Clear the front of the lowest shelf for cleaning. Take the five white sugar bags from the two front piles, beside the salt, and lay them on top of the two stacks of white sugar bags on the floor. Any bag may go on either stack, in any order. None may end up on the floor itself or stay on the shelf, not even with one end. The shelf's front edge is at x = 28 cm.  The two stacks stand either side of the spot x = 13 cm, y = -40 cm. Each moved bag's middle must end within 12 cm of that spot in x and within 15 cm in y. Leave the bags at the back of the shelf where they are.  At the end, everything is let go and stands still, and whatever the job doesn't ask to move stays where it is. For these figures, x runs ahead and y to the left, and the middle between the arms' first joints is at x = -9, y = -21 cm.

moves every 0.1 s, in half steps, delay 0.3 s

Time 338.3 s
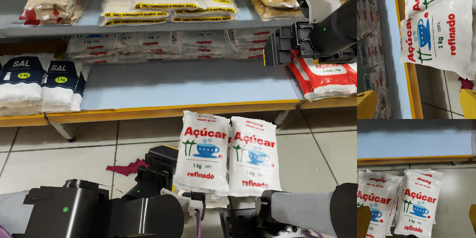C557 R558573337497589546600501505092 L496609290545558568490579439076

hold
hold
hold
hold
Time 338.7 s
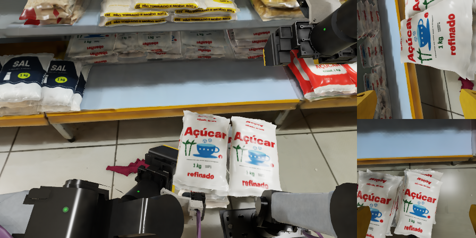C557 R558573337497589546600501505092 L496609290545558568490579439076

hold
hold
hold
hold
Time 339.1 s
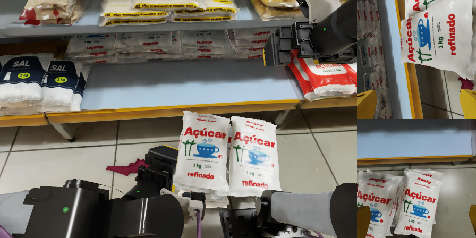C557 R558573337497589546600501505092 L496609290545558568490579439076

done
